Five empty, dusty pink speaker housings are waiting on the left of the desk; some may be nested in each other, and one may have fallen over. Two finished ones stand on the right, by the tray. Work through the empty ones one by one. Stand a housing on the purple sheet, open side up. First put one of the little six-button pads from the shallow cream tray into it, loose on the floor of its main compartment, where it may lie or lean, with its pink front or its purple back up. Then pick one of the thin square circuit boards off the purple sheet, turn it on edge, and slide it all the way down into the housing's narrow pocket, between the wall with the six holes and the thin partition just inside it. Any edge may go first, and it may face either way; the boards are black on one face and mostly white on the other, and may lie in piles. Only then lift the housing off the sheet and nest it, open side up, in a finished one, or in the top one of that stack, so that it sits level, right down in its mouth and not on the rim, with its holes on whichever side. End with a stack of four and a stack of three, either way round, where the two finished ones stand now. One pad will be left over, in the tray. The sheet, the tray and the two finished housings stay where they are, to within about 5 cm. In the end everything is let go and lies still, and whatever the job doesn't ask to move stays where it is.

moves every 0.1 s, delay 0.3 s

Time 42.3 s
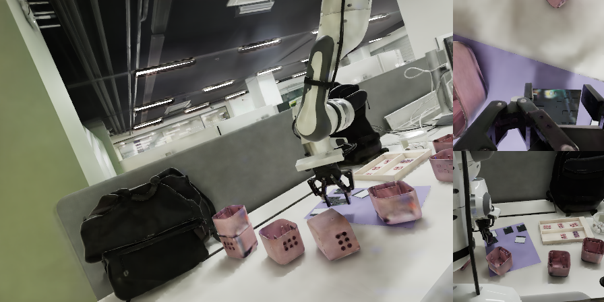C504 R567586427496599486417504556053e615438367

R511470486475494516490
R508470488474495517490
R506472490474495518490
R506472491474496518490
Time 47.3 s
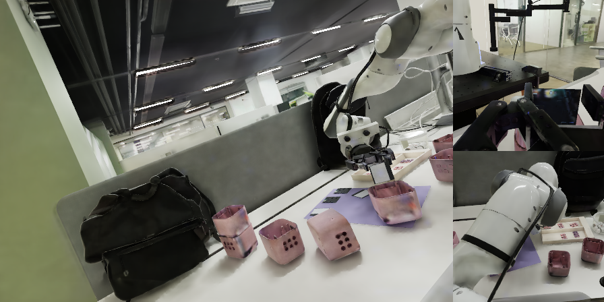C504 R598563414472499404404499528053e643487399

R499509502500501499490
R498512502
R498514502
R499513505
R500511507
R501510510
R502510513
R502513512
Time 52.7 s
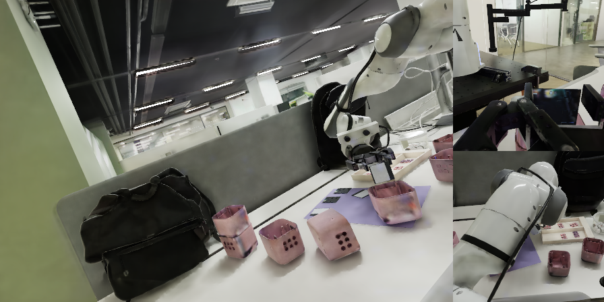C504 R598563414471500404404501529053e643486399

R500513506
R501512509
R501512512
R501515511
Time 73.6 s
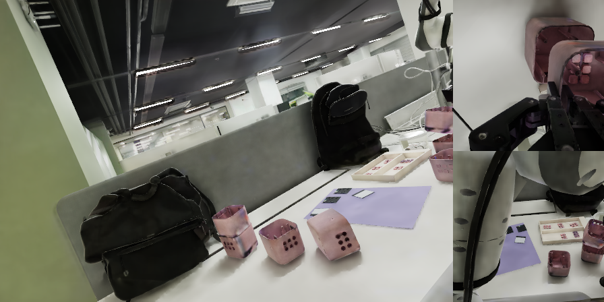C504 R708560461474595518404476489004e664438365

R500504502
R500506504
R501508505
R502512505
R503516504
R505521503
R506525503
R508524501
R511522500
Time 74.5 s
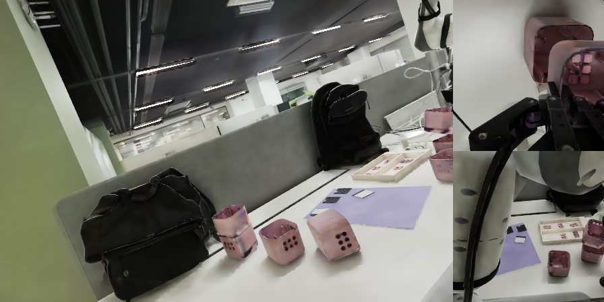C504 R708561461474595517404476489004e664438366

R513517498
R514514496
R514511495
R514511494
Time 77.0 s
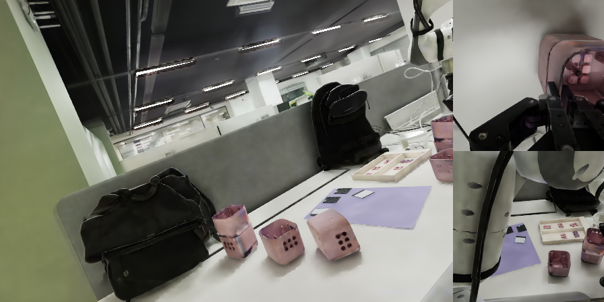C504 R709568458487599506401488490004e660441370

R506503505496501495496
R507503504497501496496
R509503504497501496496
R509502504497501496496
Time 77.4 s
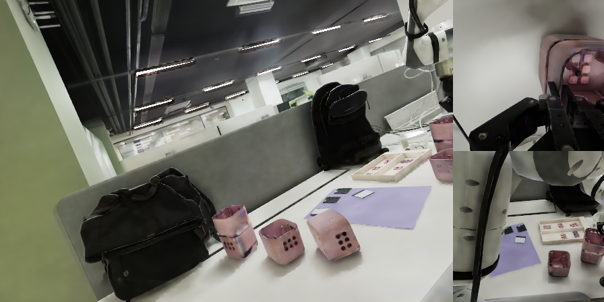C504 R708568459492600502401492491004e658441371

R508501504498501497496
R505501504498500498496
R503501503
R502501501
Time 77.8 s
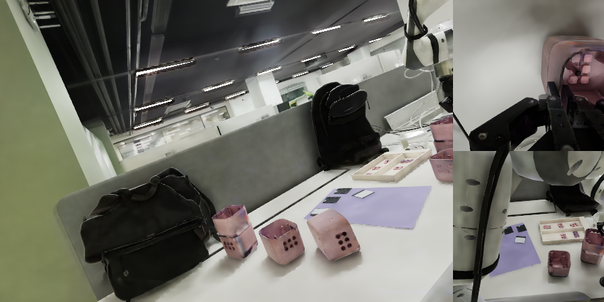C504 R709568459493600501401494491004e658441372

hold
hold
hold
hold
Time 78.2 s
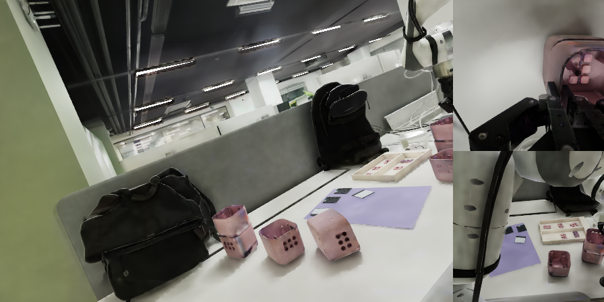C504 R710569460495600500401495491004e658442373

hold
R500500499500500500526
R500500499500500500526
R500500499500500500526
R499500499500500500515
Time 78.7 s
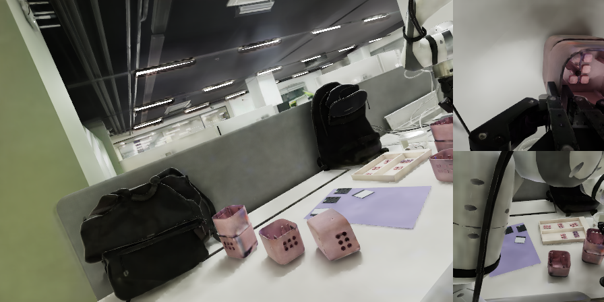C504 R710569460495600500401495491004e658443373

hold
hold
hold
hold
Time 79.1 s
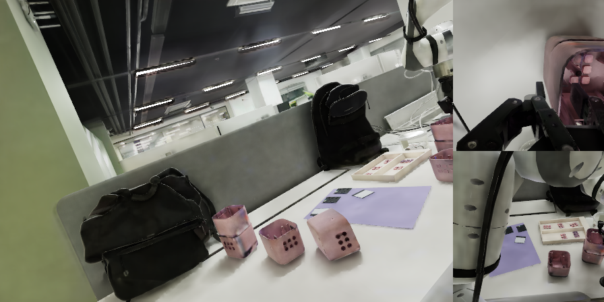C504 R710569460495600500400495491030e658443373

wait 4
R499492499
R499484499
R499473499
R499463499
R486453497501502500500
R473449495501503500500
R460461492501505500506
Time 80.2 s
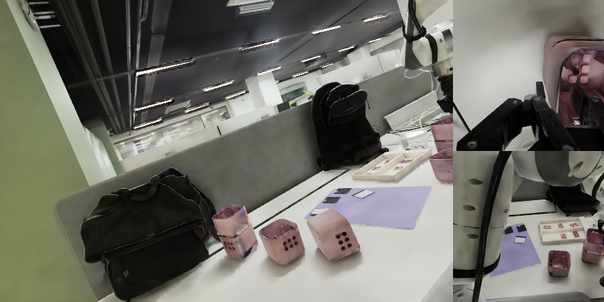C504 R710567460495600499401495491030e658441372

R451475488500505500506
R447488484500505500506
R459495484500504500500
R461496485501504500500
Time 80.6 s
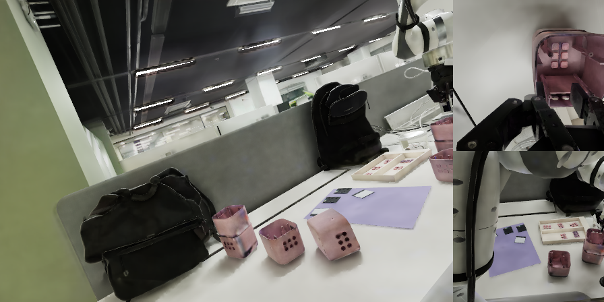C504 R704555461495600500400495495032e654436367

R461496486502505500500
R457494487502505500500
R463493489502504499500
R460493489502504499500
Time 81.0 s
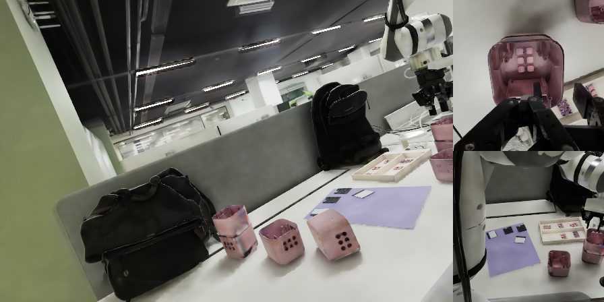C504 R690554458495600498400495499036e649432363

R458493489503505500500
R454493488503505500500
R462493489503504500500
R461493488502504500500
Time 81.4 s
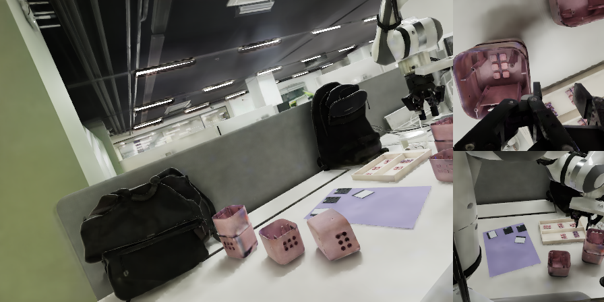C504 R678554456495600498400495504036e645430360

R460493488502505500500
R456493488502505500500
R463493490503504499500
R461493490503504499500
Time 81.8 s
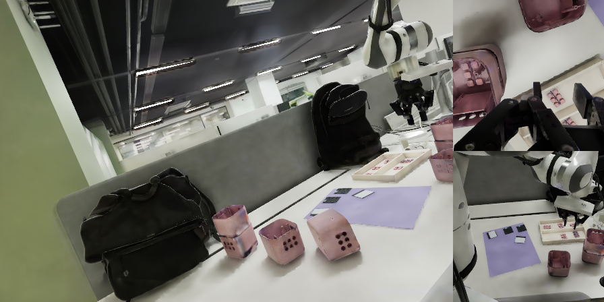C504 R666554454495600498401495509036e642428356

R460493489503505500500
R456493489502505500500
R464493490502504500500
R463493490503504500500
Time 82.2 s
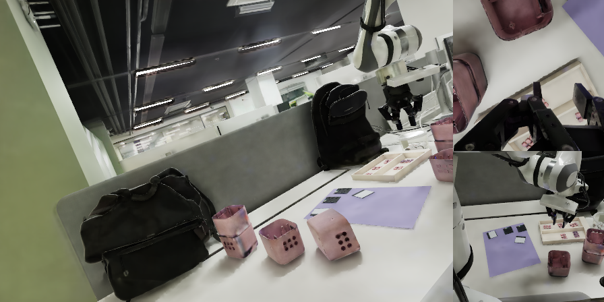C504 R653554453496600499401496513036e639426354

R461493490503505500500
R457493489503506500500
R464493490502504500500
R463493491502504500500
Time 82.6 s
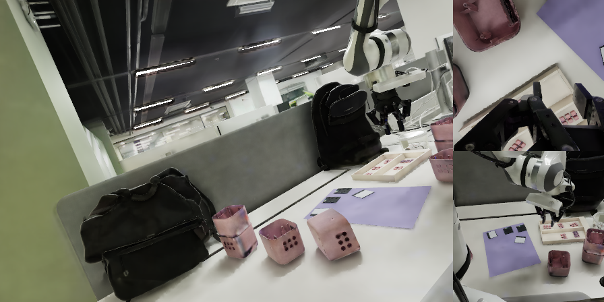C504 R641554451495600499402496518036e636425351

R462493491503505500500
R458493490503505500500
R464493491503504500500
R463493490502504500500
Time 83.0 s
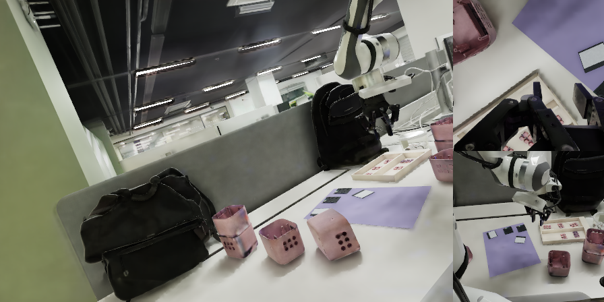C504 R629554449496600499403496523036e634424349

R462493491502505500500
R458493491502505501500
R465493492503504501500
R464493492503504501500
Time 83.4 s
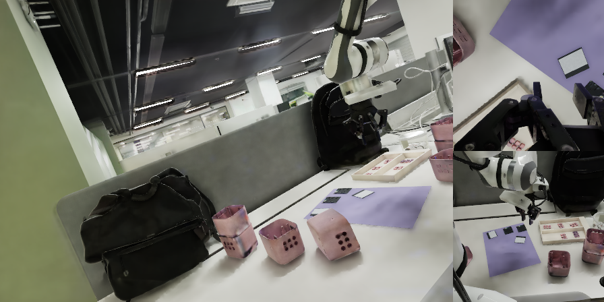C504 R617554447496600499404496527036e632424348

R463493492503505500500
R458493491502506500500
R465493493502504500500
R463493494502504501500
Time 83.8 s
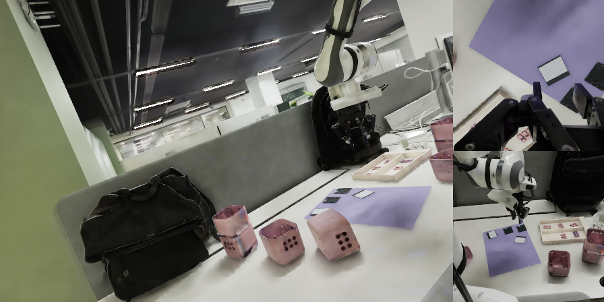C504 R605554445496600500405496532036e629424348

R462493496502504501500
R457493497502505501500
R463493499502504500500
R461495500502505500500
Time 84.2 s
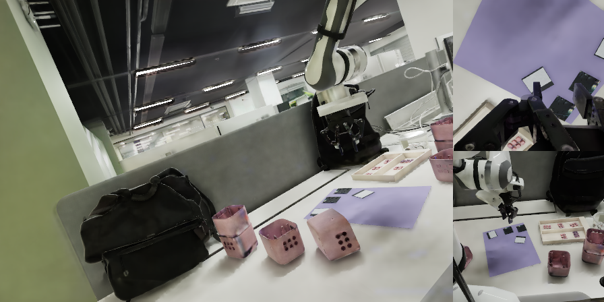C504 R593554442496600500407497536036e627424347

R459496500501505500500
R454498500501505501500
R461500502500504501500
R459501502500504501500
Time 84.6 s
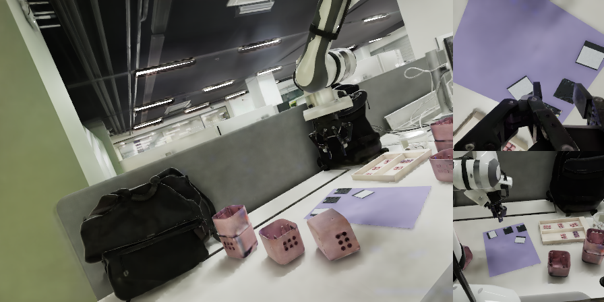C504 R582552439497600501409496541036e624424347

R458501502500505500500
R453501501500505500500
R460501501499504500500
R458501501499504500500
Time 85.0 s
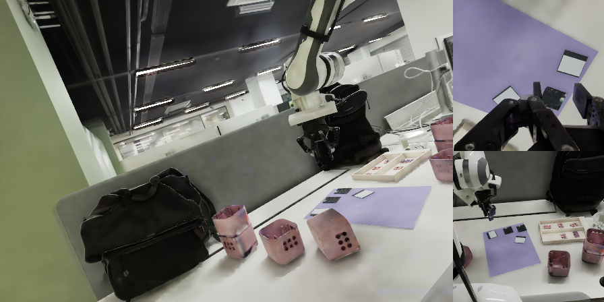C504 R570552438496600503411495545036e622425347

R457501502499505500500
R452501501499505500500
R459501502499504500500
R457501501499504500500
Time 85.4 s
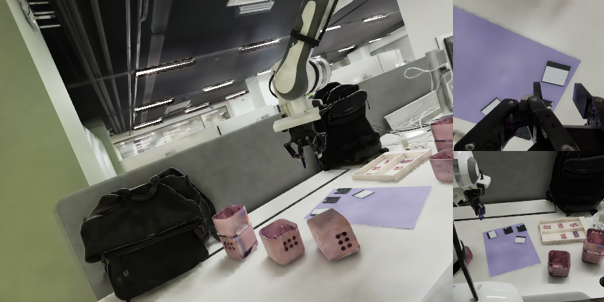C504 R558552436496600503413496549036e618427349

R456501501500505500500
R452500501500505501500
R459501501500504501500
R457501501499504500500
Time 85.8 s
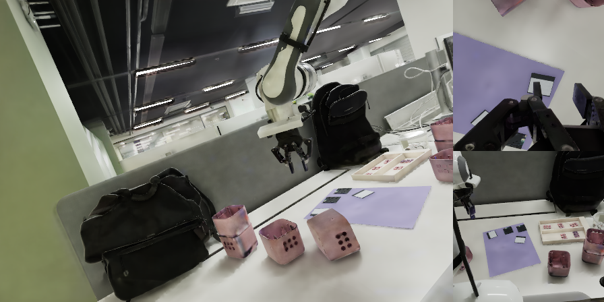C504 R546552434497600503415496553036e614429352

R456501501499505500500
R451501501499505500500
R457501501499504500500
R456502501499504500500
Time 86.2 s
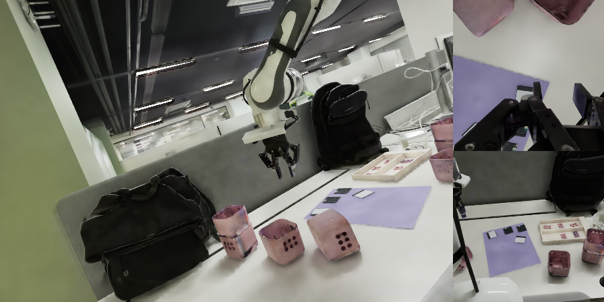C504 R534552432497600503418495557036e609432354

R454502501499505500500
R450501501500505501500
R457501501500504501500
R456501501499504500500
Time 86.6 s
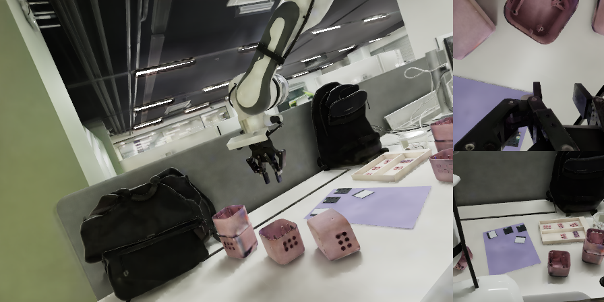C504 R522552431497600503421496561036e604435356

R455501501499505500500
R450501501499506500500
R456501502500504500500
R457504502500504500500
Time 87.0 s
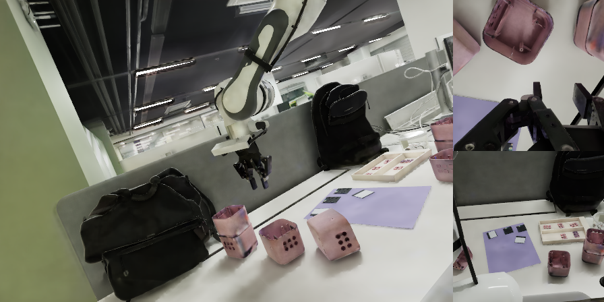C504 R510552429497600503424495565036e598440358

R460505503500504500500
R463506504500504500500
R466505505500503500500
R471505505
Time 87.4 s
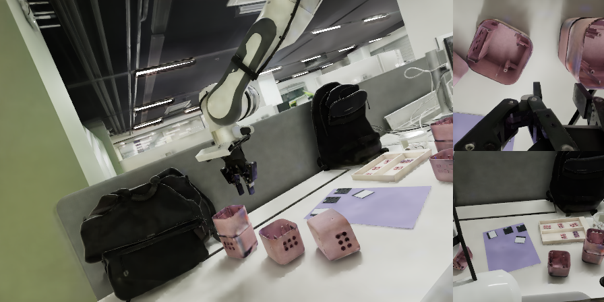C504 R498552427497600503427496568036e592445359

R477503506500502500500
R484506506
R490508506
R493510506
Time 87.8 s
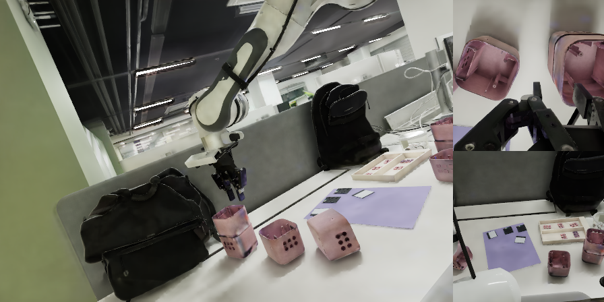C504 R490553426497600503429496570036e587451361

R495510506
R494510505
R493510505
R493507505
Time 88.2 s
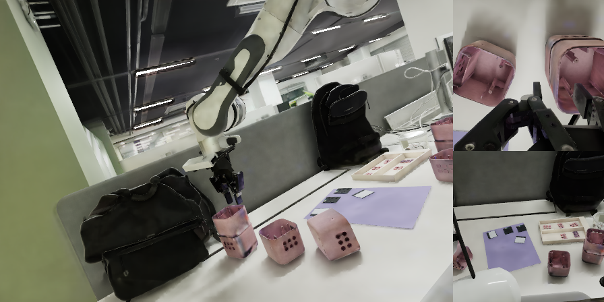C504 R488555426498600503430496571036e585453361

R492505506
R492502506
R493501506
R493501506
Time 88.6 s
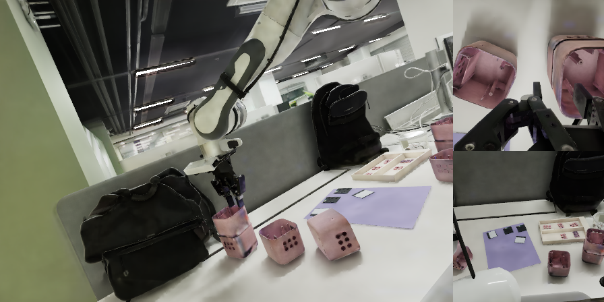C504 R488558426499600502430497571036e584455362

R493501506
R494501505
R495501503
R497501502
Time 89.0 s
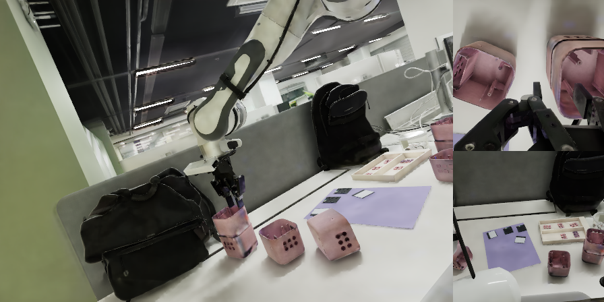C504 R487558426498600503430497571036e584455362

hold
hold
hold
hold
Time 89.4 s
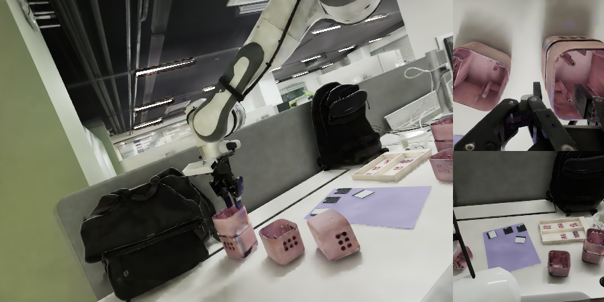C504 R486558428497600504430496571036e583456362

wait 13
R502502501500498500500
R503505502499496500500
R503511503499496500500
R503517503499496500500
R502522502
R501526502
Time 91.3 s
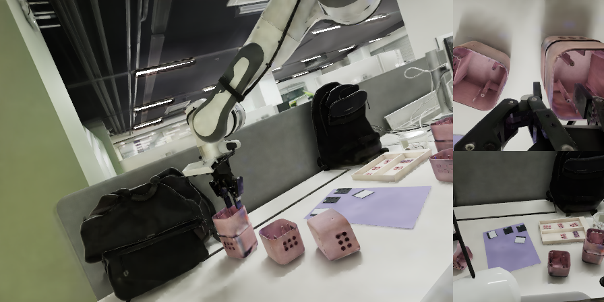C504 R486558428497600504429496570036e583457363

R500526502
R500524502
R500517502
R500512502
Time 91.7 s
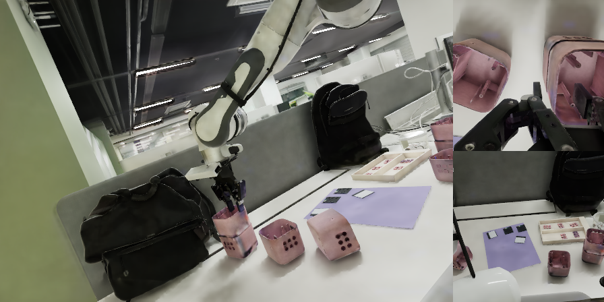C504 R487563428498600503427497569036e583458363

R500507502500499501486
R500504502500499501486
R500504502500499501486
R500504502
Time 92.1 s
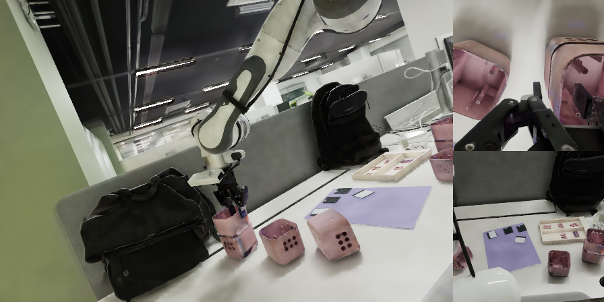C504 R487567428498600503427497569036e582460364

R501504502
R501504501
R500503500
hold
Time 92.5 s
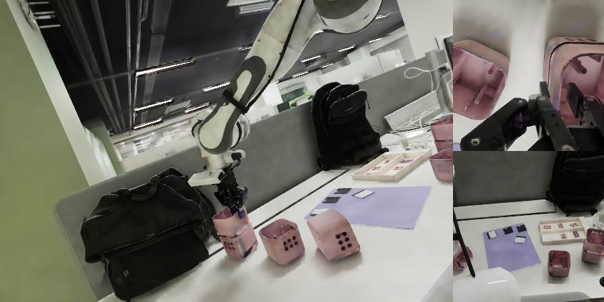C504 R486567428497600503427496568022e582460364

hold
R499499499
hold
R500499500500500500478
